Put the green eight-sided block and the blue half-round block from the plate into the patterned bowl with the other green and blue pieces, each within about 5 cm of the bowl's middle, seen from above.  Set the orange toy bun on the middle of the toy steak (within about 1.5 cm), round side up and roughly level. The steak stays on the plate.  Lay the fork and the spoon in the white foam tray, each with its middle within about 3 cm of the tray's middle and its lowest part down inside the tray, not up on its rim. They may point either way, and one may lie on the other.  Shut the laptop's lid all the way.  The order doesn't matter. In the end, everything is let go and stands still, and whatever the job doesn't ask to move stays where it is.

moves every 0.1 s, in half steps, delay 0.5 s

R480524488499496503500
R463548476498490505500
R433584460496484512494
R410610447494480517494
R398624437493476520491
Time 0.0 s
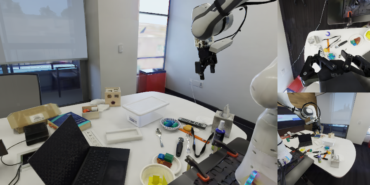C520 R594560468530595506423528443088e606451357

R394630434491474521500
R394630434491474521492
R395630436491474521500
R396630438493472520493
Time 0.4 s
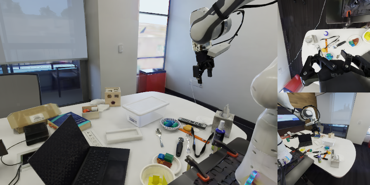C520 R587569463527596506426525438082e605451358

R398632437493472520500
R400636438493474520492
R406640440492474518500
R416648445493476516494
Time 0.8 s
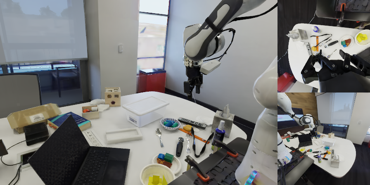C520 R571588453517598505432515428074e600452365

R422656449493478514500
R441666454495486510500
R455672462498492505500
R477662479
